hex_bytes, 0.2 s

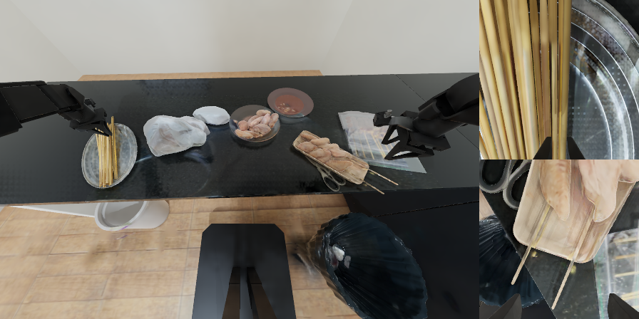R 432 322 219, 1 100 1, 34 -1 94, 55. L -550 431 374, 0 100 0, 90 0 44, 9. Base. Camera 478, 0 87 50, 100 0 0

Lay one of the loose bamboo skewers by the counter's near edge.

8008008008008008007397F77F48478047F87FFE9B800800800
